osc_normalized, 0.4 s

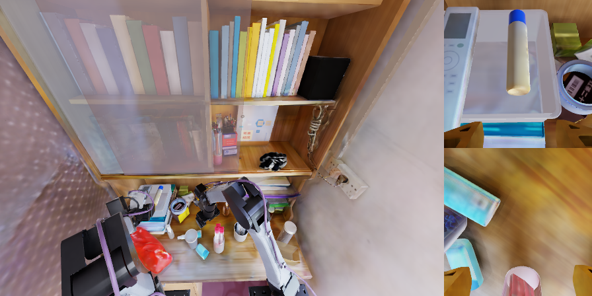R 322 60 124, 4 12 -99, 63 -77 -6, 61. L 330 351 253, 81 -1 -59, 1 -100 3, 41. Camera -95 13 896, 82 -5 -57, -4 -100 2

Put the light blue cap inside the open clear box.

[-0.445, 0.279, 0.186, 0.090, -0.430, 0.004, -0.33, 0.000, 0.000, 0.000, 0.000, 0.000, 0.000, 0.11]
